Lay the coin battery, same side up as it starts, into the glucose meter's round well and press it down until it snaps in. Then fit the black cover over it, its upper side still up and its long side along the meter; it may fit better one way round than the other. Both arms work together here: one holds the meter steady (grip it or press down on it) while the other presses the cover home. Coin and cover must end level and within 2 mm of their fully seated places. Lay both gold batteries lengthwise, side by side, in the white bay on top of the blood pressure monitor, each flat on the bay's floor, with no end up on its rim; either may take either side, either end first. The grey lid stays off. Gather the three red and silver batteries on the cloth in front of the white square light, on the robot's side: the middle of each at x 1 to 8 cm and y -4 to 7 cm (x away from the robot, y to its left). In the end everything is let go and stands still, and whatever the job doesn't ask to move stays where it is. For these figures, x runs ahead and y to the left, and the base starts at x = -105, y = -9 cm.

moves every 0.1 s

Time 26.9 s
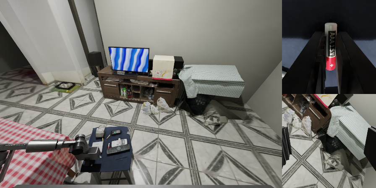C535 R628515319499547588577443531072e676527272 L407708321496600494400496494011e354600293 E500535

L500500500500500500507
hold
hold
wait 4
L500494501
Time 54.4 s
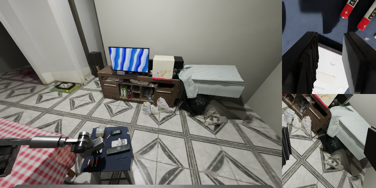C535 R628515319499547588577443531072e676527272 L414698333493599510419500442023e358599299 E500536

L503499527504472498500e511502508
L503498527504471497500e512502508
L504497527503470497500e512502508
L504497527503469497500e514502509
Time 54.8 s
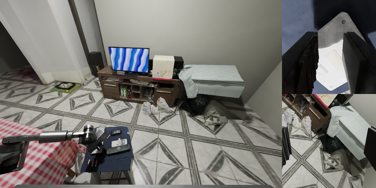C535 R628515319499547588577443531072e676527272 L415697343491599512449506414023e362600302 E500536

L506497526503468496500e513501509
L505496525503468496500e513501508
L505496524503468496500e513501508
L505496522502469496500e513501508
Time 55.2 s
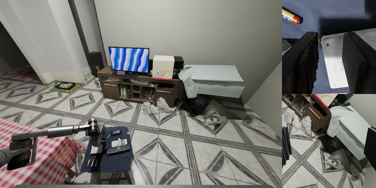C535 R628515319499547588577443531072e676527272 L417696355491599512504512401023e368600306 E500535

L506496520502470496500e513500508
L506496519502470496500e512500507
L506496517501472496500e512500507
L506496515501473496500e511500506
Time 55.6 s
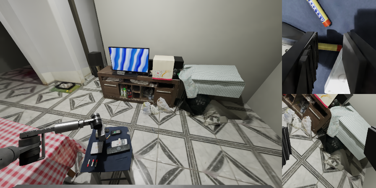C535 R628515319499547588577443531072e676527272 L419694363493599510548513413023e374600309 E500535

L506497513501474496500e510499506
L506497511500477496500e509499505
L505497510500480497500e509500504
L505498508500482497500e508499504
